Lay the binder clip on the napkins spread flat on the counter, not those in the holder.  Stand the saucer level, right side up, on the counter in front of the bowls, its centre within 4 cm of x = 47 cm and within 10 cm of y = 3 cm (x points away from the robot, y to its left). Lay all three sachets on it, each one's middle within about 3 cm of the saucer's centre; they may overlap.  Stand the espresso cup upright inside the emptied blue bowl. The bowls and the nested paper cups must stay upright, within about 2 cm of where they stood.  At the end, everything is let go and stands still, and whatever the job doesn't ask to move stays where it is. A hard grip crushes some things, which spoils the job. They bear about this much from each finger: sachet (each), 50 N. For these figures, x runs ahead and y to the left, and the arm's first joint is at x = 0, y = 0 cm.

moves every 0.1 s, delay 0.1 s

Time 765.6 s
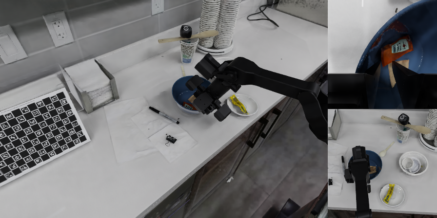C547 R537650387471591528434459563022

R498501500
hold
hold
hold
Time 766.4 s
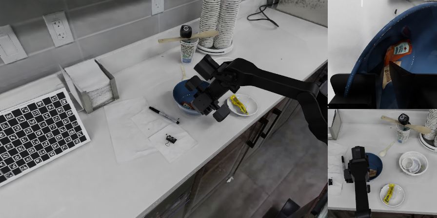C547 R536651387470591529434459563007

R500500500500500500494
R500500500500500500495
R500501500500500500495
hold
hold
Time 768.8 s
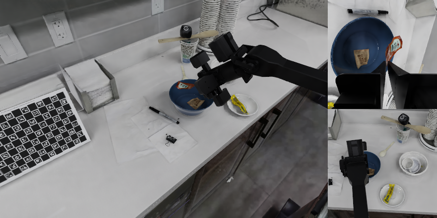C547 R531625391451573547447432551002

hold
hold
hold
R520499499499502499498
R540499498498505498498
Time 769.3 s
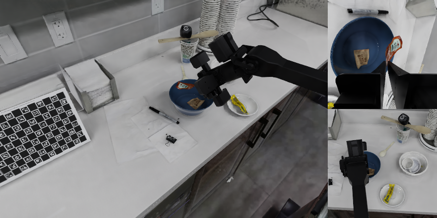C547 R532626391451574547447432551002

R556500498497507497498
R560500496496507496498
R562501495495507496498
R562500495495507497498
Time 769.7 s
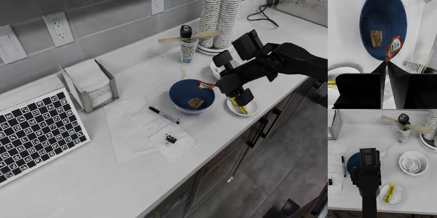C547 R554625390459578548450437559002

R561503495496507497498
R559507496496507497498
R549519496497504498498
R539529497499502499498
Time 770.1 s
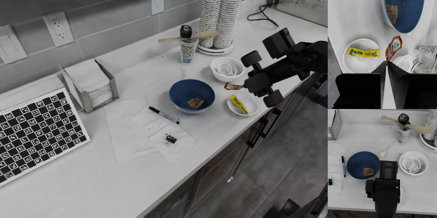C547 R579626389467582547453442567002

R527536497
R519535499
R509529499
R504524499
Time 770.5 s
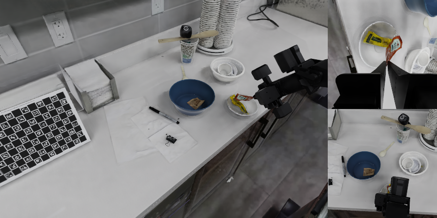C547 R589640388469582547454443568002

R500513500
R499504500
hold
hold
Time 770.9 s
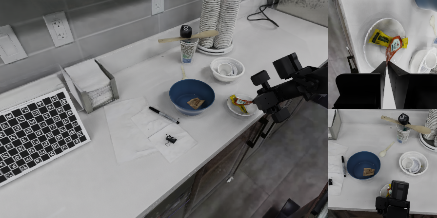C547 R590644388468582547454443568002

R500499500500500500515
R500499500500500500515
R500500500500500500513
hold
hold
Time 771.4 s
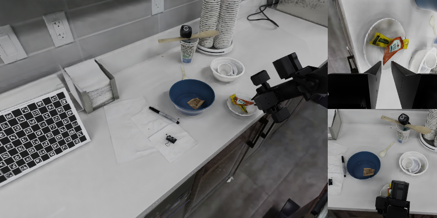C547 R590644388468582547454443568017

hold
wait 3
R501489497
R503478495
R505466493
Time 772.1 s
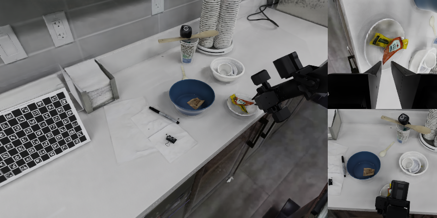C547 R590642387468582547453443568017

R506462491
R506466492
R504472494
R502485497
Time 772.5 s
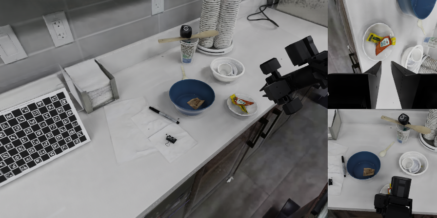C547 R592628384468582547454443568017

R501494499
hold
hold
hold
R483501501496511508540
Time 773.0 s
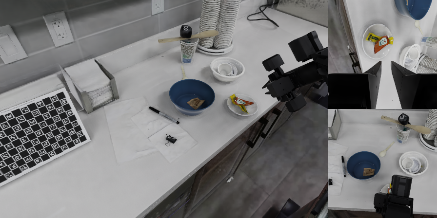C547 R592626384468582547454443568017

R466503501492521515540
R454503501489527519540
R453503502488529520518
R451503503488530521505
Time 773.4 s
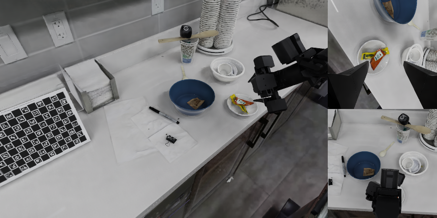C547 R579627384466581547486446583069

R451503502488530521500
R451504502488529521500
R451503502487529521500
R451504503487530521500
